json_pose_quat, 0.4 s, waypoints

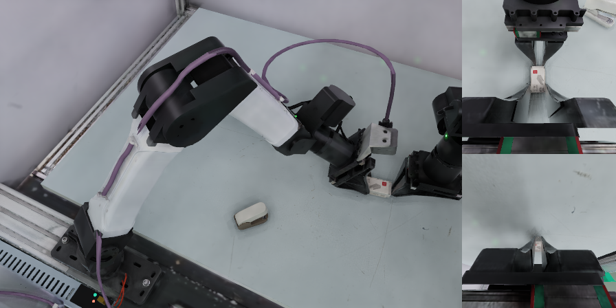R 379 -136 24, -1 0 -100, -99 -17 1, 11. L 371 -70 21, 15 -88 -46, -98 -18 1, 31. Camera -120 -2 704, 52 25 -82, 44 -90 0
{"right": {"position": [0.379, -0.136, 0.024], "rotation": [0.001, 0.765, -0.644, -0.004], "gripper": 0.011}, "left": {"position": [0.371, -0.070, 0.021], "rotation": [0.338, 0.656, -0.546, 0.396], "gripper": 0.031}}

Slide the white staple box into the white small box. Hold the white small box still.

{"right": {"position": [0.382, -0.129, 0.021], "rotation": [0.003, 0.763, -0.646, -0.004], "gripper": 0.010}, "left": {"rotation": [0.339, 0.654, -0.547, 0.398], "gripper": 0.029}}
